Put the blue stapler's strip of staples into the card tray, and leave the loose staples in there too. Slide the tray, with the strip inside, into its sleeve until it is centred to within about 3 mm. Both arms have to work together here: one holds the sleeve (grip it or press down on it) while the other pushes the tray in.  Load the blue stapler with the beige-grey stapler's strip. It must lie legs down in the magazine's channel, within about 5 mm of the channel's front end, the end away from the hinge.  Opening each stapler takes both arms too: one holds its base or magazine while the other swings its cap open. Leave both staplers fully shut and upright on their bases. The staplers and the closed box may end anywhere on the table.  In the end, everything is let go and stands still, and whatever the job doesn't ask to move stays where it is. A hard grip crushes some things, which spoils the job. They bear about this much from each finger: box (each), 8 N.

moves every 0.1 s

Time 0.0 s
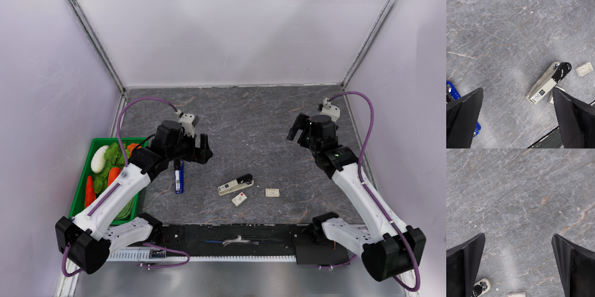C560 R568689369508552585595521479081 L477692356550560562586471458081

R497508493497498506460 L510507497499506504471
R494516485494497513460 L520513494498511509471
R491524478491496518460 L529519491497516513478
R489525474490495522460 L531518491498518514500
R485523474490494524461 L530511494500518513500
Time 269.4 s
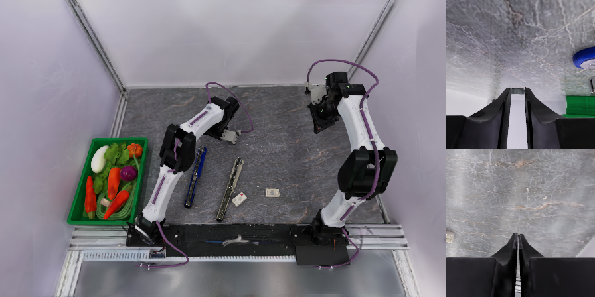C560 R583700380488594531593500537000 L472736402469593518468508406014

L501502500
L501502499
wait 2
L500507499498500501500
L499512498497500502500
L499511498497500501500
L499515497496500502500
L498518497495500502500
L498521496495500503500
L498521496495500503500
L498520496495500503500
L498518496495500502500
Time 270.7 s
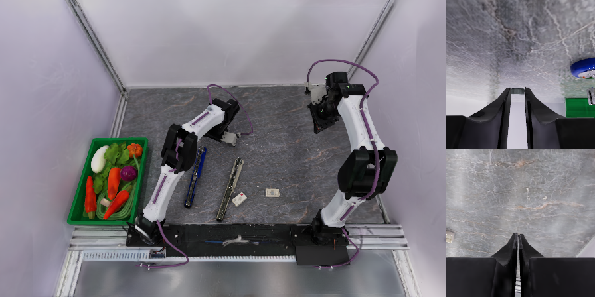C560 R583700380488594531593500537000 L472739401467593516468505405014

L498518496495500502500
L498515497496500502500
L498513497496500502500
L499512498497500502500
L499511498497500501500
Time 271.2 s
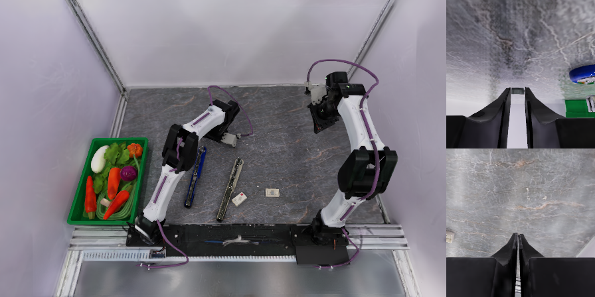C560 R583700380488594531593500537000 L471741400466593515468504405014

L499510498497500501500
L499510498497500501500
L499509498
L499506498
hold
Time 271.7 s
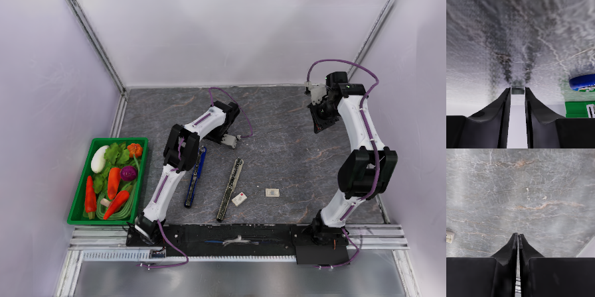C560 R583700380488594531593500537000 L471743400465593513468502405014

hold
hold
L500500499499500500514
L500500500500500500507
L500500500500500500505
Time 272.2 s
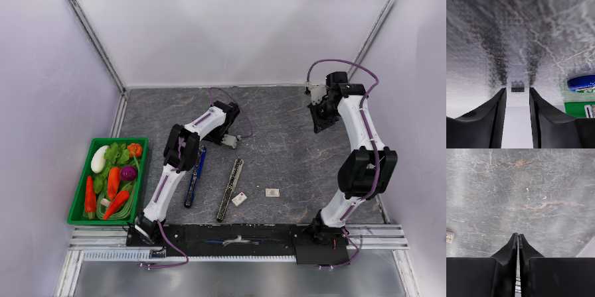C560 R583700380488594531593500537000 L471744400466593512468501405023

hold
hold
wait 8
L501494501501500499508
L502488502502500497508
L502486503500500492507
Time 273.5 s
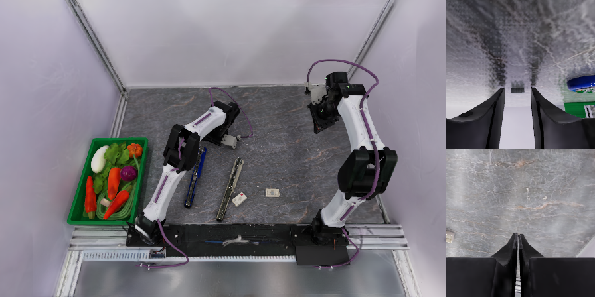C560 R583700380488594531593500537000 L471744400466593512468500405028

L503484503499500486500
L504483503497501480500
L503481504496501476500
L503481506496501473500
L505484506496501471500
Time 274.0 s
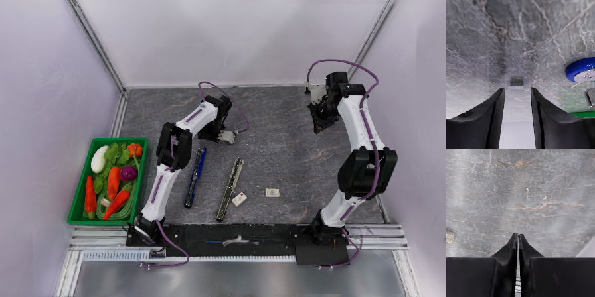C560 R583700380488594531593500537000 L471741400484599506469501405029

L507486504495502471500
L510487503494503470500
L511486503494503469500
L512485502494503469500
L512483502495503468500
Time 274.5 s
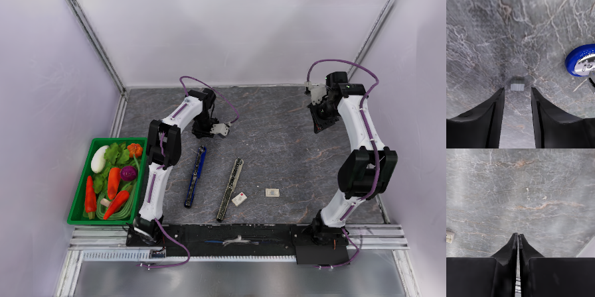C560 R583700380488594531593500537000 L470741400513599496470500405029

L512481502495503468500
L512481501497503475500
L512482500499503482500
L512482499501503488500
L512483499502502491500
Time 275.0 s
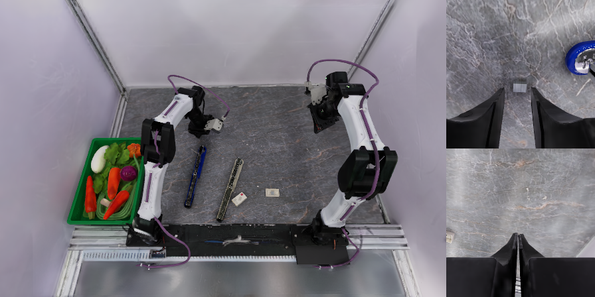C560 R583700380488594531593500537000 L470740401531595491469501405029

L510483499502502493500
L509483500502501494500
L507485500502501495500
L505489499501501496500
L503495499
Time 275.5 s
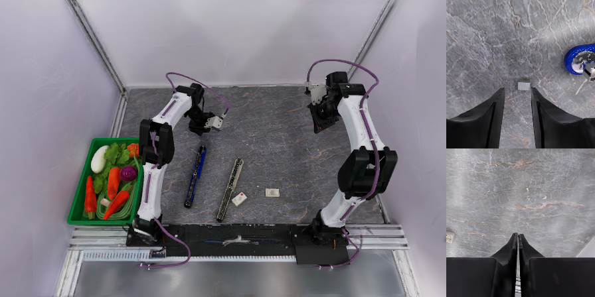C560 R583700380488594531593500537000 L473735401537593493468505406029

hold
L499504499
L499504500
L499504500
L499504501
L499504501
L499504501
L499503501
L499503501
L499503501
L496505501
L494507502499501501500
L491509502499502502500
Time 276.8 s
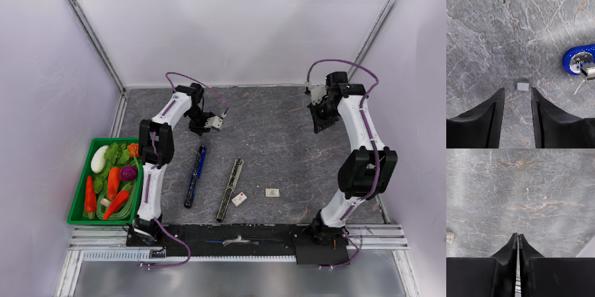C560 R583700380488594531593500537000 L473735401538592492467505406029

L489511502498503502500
L489509502498502502500
L491506502
L493504502
L495502501
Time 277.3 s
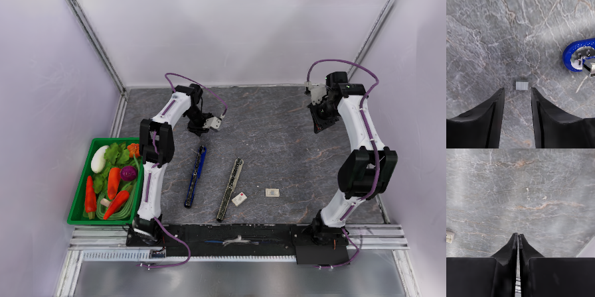C560 R583700380488594531593500537000 L472737401537592490465504407029

L495506501
L495509500498500502500
L495512499
L495513498497500502500
L496512498498500502500
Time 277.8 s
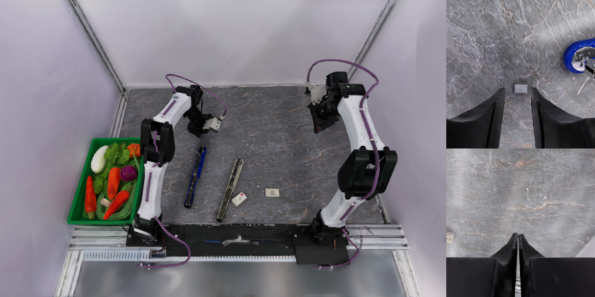C560 R583700380488594531593500537000 L471739401536592488464502407029

L496512498498499502500
L496510498
L496508499
L496507499
L496507499
L496507499
L496507499
L496507499
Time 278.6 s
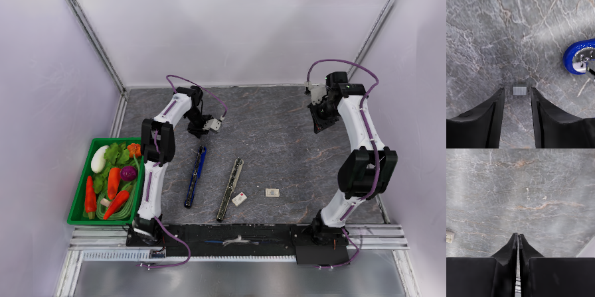C560 R583700380488594531593500537000 L471740400536593487464500407029

L497506499
L498504499
hold
hold
hold
hold
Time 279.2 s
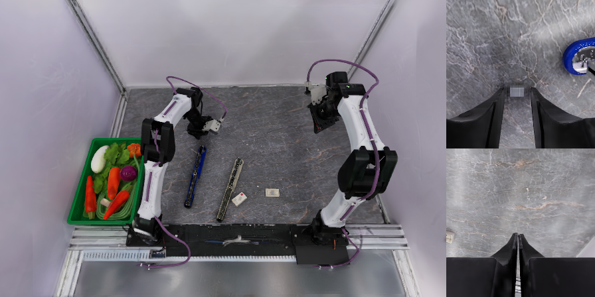C560 R583700380488594531593500537000 L470742400535593486464499407029

L501499501500500500490
L501499501500500500490
L501499501500500500491
hold
hold
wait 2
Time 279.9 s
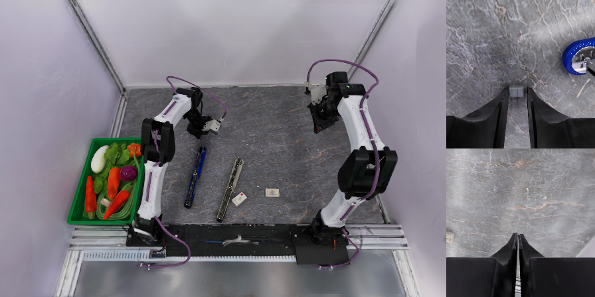C560 R583700380488594531593500537000 L470742400535593486465499406019

hold
L501499501500500499491
L501499500500500499491
L500499499500501500493
hold
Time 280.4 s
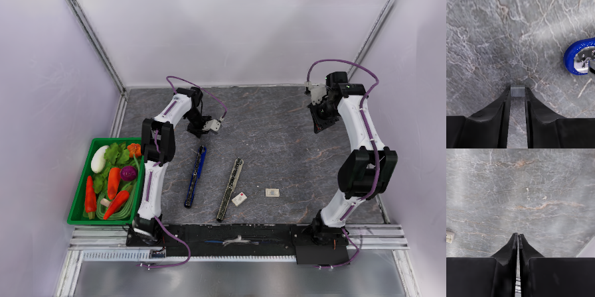C560 R583700380488594531593500537000 L470742400535593486465499406014

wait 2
L500500499500500500506
hold
L500499500
hold
L500495500
L500491500
L500484500
L500478499
L500468497
L500460494
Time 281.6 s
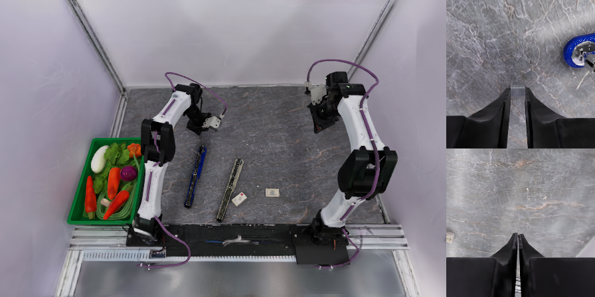C560 R583700380488594531593500537000 L470738401535593487465500406014

L501462479501495499500
L503467465504491498500
L503478463503491498500
L509473473510489496500
L514475487515489495500
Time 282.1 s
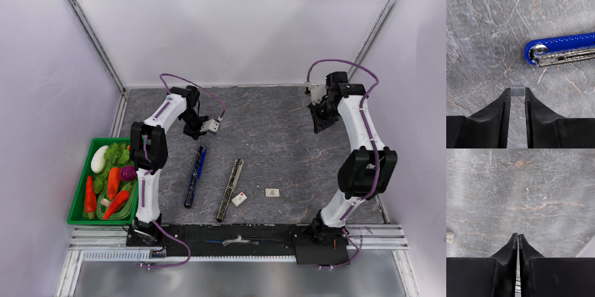C560 R583700380488594531593500537000 L469729389536593490472500404014

L512487481512489495500
L511488484511490496500
L510491493510491496500
L508494498509492497500
L506498499507493498500
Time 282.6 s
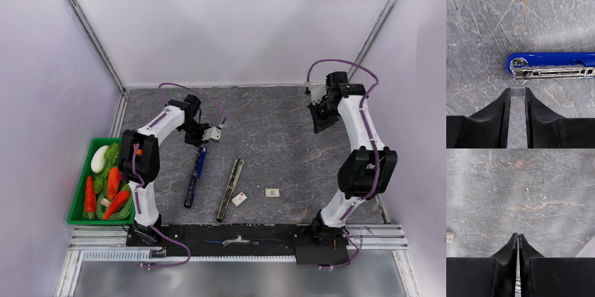C560 R583700380488594531593500537000 L471729381538592498481506402014

L505499498506495498500
L505498498506496498500
L505495498506496498500
L505494498506496498500
L505494498506496499500
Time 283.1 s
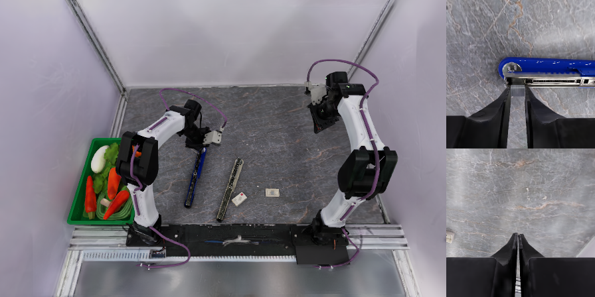C560 R583700380488594531593500537000 L471731378538592500484507401014

L505493500505497499500
L504492502505498499500
L504491503505498499500
L503491503505499499500
L503491502504499499500
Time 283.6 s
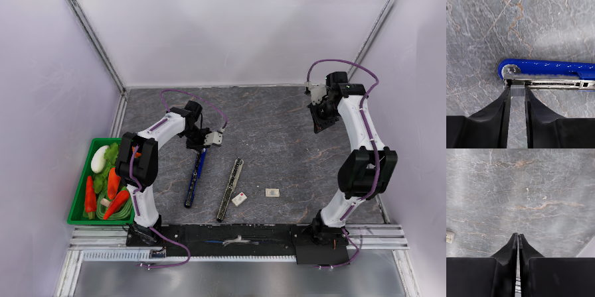C560 R583700380488594531593500537000 L472732378538592502486508401014

L503491501504499499500
L503492501504499499500
L502494501503499499500
L501498501
hold
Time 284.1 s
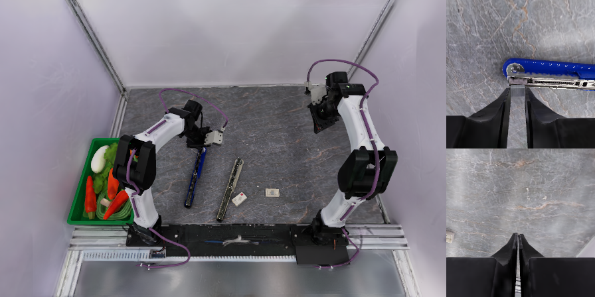C560 R583700380488594531593500537000 L473729379539592506487513402014

L499503500
L499502499
L499502499
L499502499
L499502499
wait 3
L502504499498501500500
L504507498497501501500
L504507498497501501500
L503507499
L502507499
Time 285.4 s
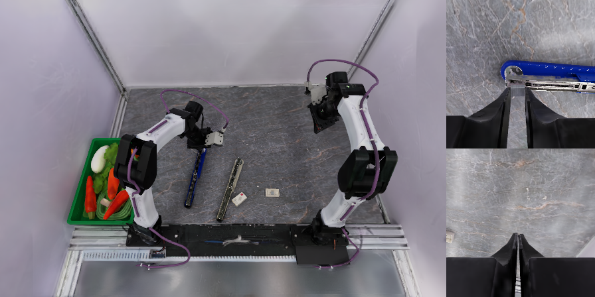C560 R583700380488594531593500537000 L473730378539592505486511402014

L501507500
L501509500
L501510500
L501510500
L501509500
L500509500
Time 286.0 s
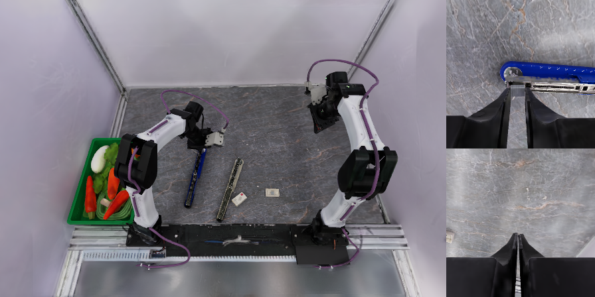C560 R583700380488594531593500537000 L473731378539592505486511402014

L499509500
L499508500
L498507500
L498506501
L498506501
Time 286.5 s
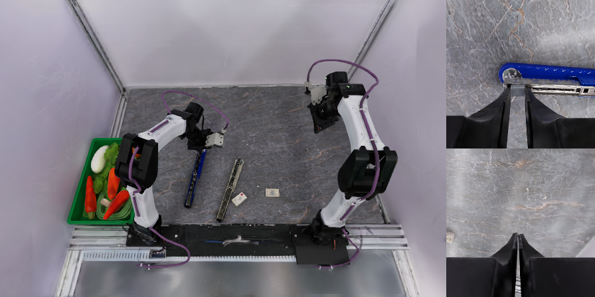C560 R583700380488594531593500537000 L473732378539592504486511402014

L499507500
L500508500
L500508500
L500507501
L500505501
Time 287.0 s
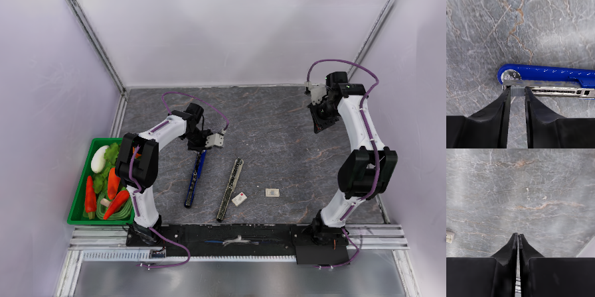C560 R583700380488594531593500537000 L473734378539592504486510402014

L500504501
L500504501
L500504501
L500503501
hold
hold
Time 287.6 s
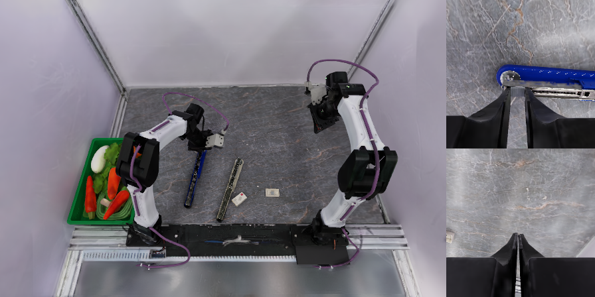C560 R583700380488594531593500537000 L473734378538592504486510401014

hold
L500500500500500500514
L500500500500500500505
hold
L500500499499500500495
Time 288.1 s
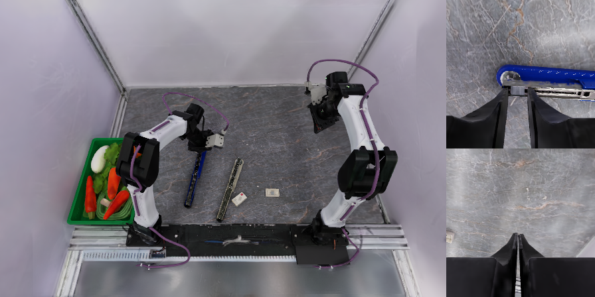C560 R583700380488594531593500537000 L473735378538592504486510402020

L500497499
L500493499
L500484499
L500474499
L500476500
L500481499
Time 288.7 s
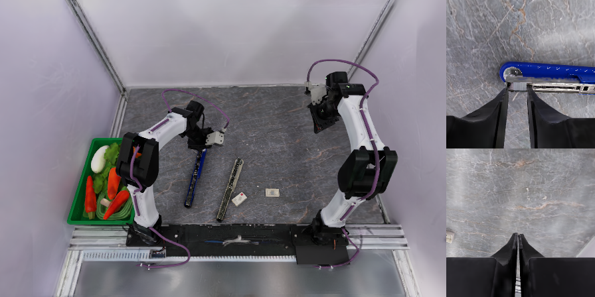C560 R583700380488594531593500537000 L473731379538592503486509401019

L500489500498500500520
L501492502497500500520
L502493505497500499515
L501497506496500499500
L500500504494501499500
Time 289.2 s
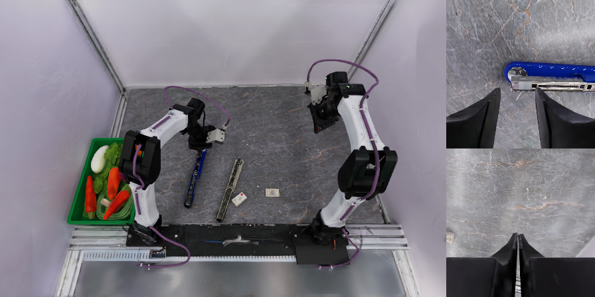C560 R583700380488594531593500537000 L474731380537593501486506401039

L501498504494501499500
L501496502496501499500
L501494498497500498500
L501493496
L501492497
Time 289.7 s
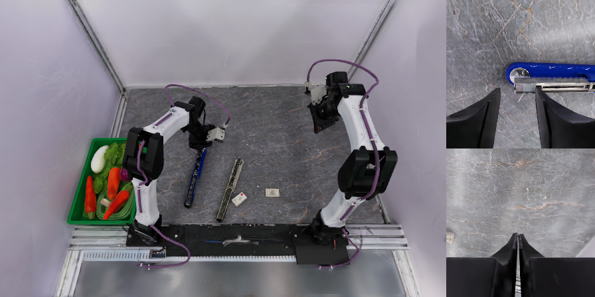C560 R583700380488594531593500537000 L473733381537593497485503401039

L501492498
L501492499
L501493500
L502494501
L501495501
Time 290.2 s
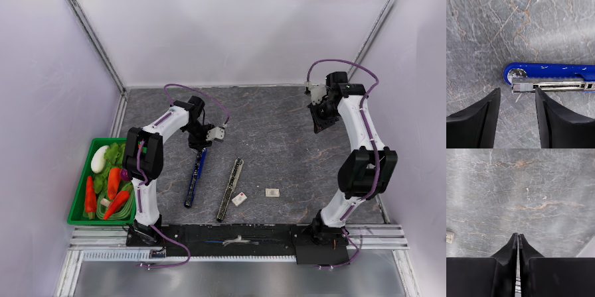C560 R583700380488594531593500537000 L474732381538592495485501401039

L501495501
L500496502
L500496501
L500497501
L500497501
L500497501
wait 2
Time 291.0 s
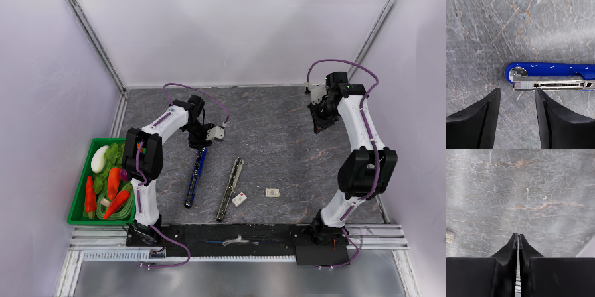C560 R583700380488594531593500537000 L474730381539592496485502401039

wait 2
L500503500
L500506500499500501500
L500508499
L499510498
L499513498497500502500
L499515497497500502500
L499515497497500502500
L499515497497500502500
L499515497497500502500
L499515497497500502500
L499514497497500502500
L499513497497500502500
L499509497
L499504497
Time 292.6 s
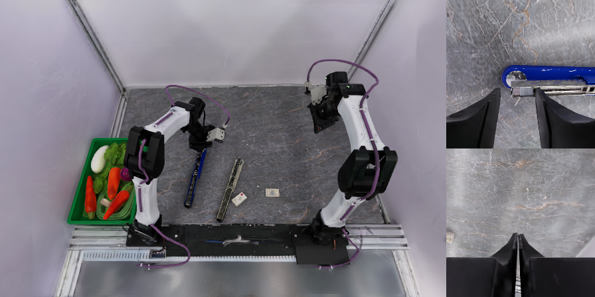C560 R583700380488594531593500537000 L474734381538592494485499401039

L499501498
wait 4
L500498502
L500498503
L500498505
L501498506
L501497507
L502497508
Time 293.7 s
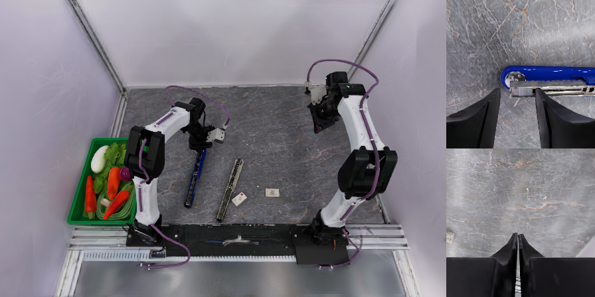C560 R583700380488594531593500537000 L473735381537593493486499401039

L502496509
L503496510
L503496510
L502496509
L502496507
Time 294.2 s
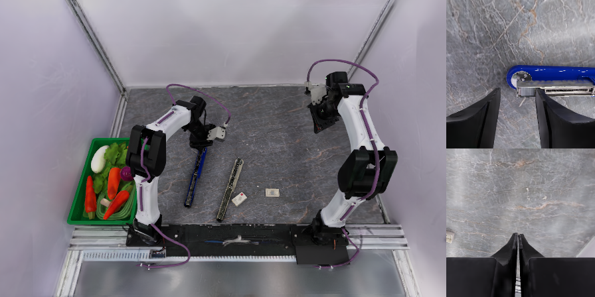C560 R583700380488594531593500537000 L474735383537593494486499401039

L501496506
L501497505
L501497505
L501497505
L501497505
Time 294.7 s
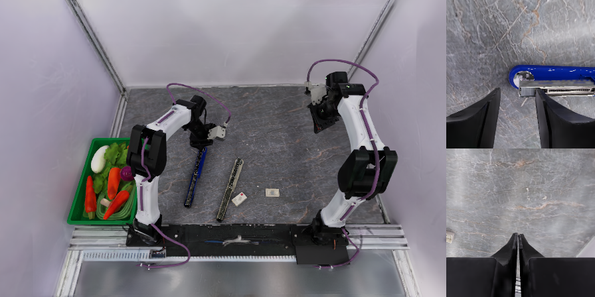C560 R583700380488594531593500537000 L474734383537593494486500401039

L501498503
L500498501
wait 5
L500499500
L500498499
L500498498
L499498496
L499496496
L499494496
L499492495
L499490495
L499486496
L499482496
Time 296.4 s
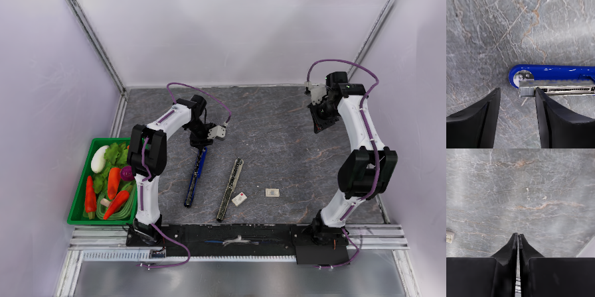C560 R583700380488594531593500537000 L474734383536593493485499401039

L499478497
L500475497
L500479497
L499482496
L499486496
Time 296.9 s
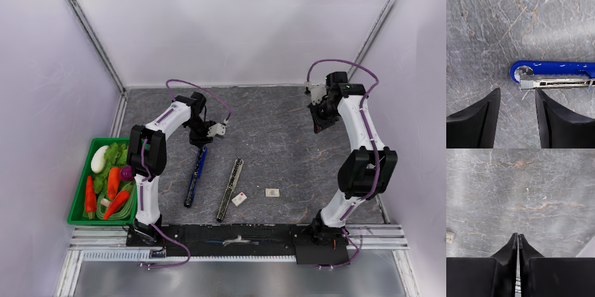C560 R583700380488594531593500537000 L474731383536593493485498401039

L499487496
L500487497
L500487497
L500489498
L500492498
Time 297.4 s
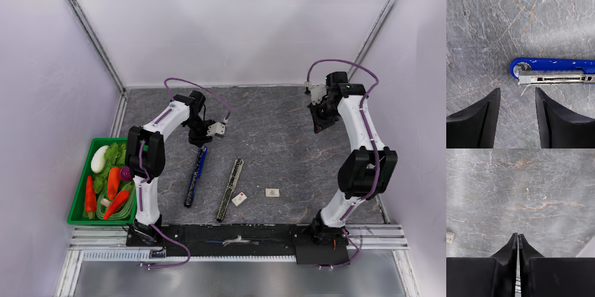C560 R583700380488594531593500537000 L474728383537593494485500401039

L500499498
L500503498
L500505498
L500505498
L500505499
L500505499
L500504499
L500504499
L500504499
L500504499
R486503500498501504500 L499504493499495500513
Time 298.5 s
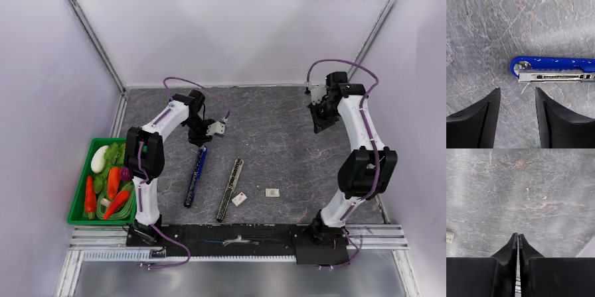C560 R583700380488594531593500537000 L474726383537593495485501401040

R471507500497502507500 L498504487499490499513
R458510501495502511500 L497503482499486499510
R448514501494503513500 L499493485503483498500
R447517502492504515500 L502484491507482497500
R449517502493505515500 L503484492507482497500
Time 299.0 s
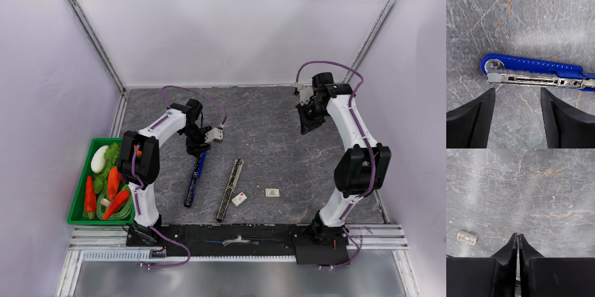C560 R571702380480594527593509536000 L471730374537593494499494400051

R448516502492505515500 L502488492506481497500
R447516502493505515500 L501491491505481498500
R447516502492505515500 L501493490505481499500
R447517502492505516500 L502492490506481499500
R447517501492505516500 L501491491507481500500
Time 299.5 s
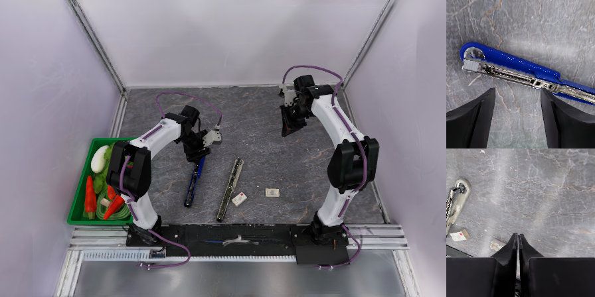C560 R552707380466592521591527531000 L470729366539592503521494403051

R447516501492505515500 L500492492507481500500
R446516501492505515500 L499492493506480500500
R445516501492504516500 L499493493506480499500
R447516501492504516500 L499494493506480499500
R447516501492504516500 L499494492506480500500
